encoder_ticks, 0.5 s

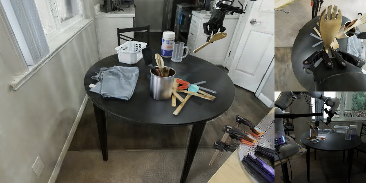R joints -10 35 -29 -86 29 95 -9, 553 -269 285, -14 37 -92, 59 78 22, 21. Camera 70 647 551, 65 -51 -56, -61 -79 1
1939,2444,1723,1068,2375,3132,1941,21

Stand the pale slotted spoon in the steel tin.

1932,2477,1757,1173,2423,2981,2090,0
